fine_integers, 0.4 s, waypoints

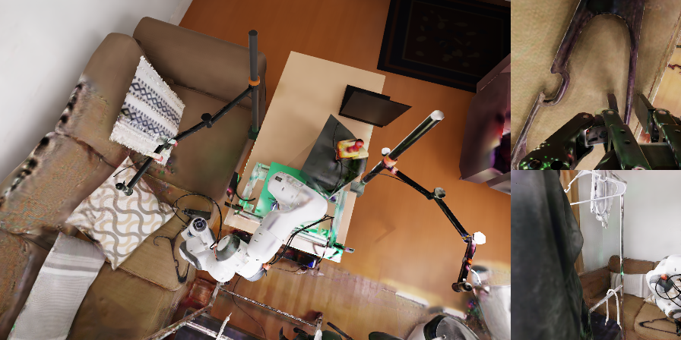R 226 -467 26, 3 -24 -97, -23 94 -24, 22. Camera 361 -39 1780, -33 -13 -93, -36 93 0
22623,-46727,2610,3695,-30948,3813,2164

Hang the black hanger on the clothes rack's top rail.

22495,-46696,2540,3636,-30929,3757,1940
